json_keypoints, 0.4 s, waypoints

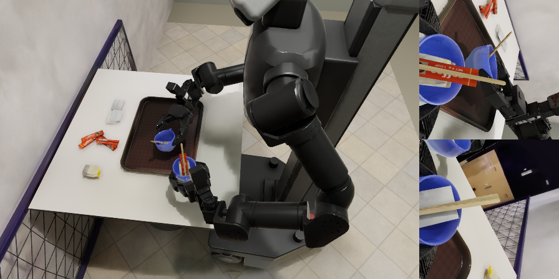R 384 63 98, 31 89 -34, 88 -40 -27, 84. L 282 162 106, 54 -77 -35, -82 -58 0, 84. Camera 93 697 1053, 10 -58 -81, -99 -16 0
{"right": {"points": [346.7, -43.9, 138.9, 337.8, 83.8, 111.6, 429.2, 41.5, 83.9]}, "left": {"points": [217.0, 253.5, 148.0, 239.6, 131.4, 106.6, 324.7, 191.9, 106.4]}}

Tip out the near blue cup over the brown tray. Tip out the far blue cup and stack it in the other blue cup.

{"right": {"points": [354.6, -28.6, 140.3, 355.2, 96.4, 112.3, 432.3, 58.3, 87.1]}, "left": {"points": [224.7, 251.5, 151.8, 255.5, 134.0, 111.3, 327.6, 186.8, 111.5]}}
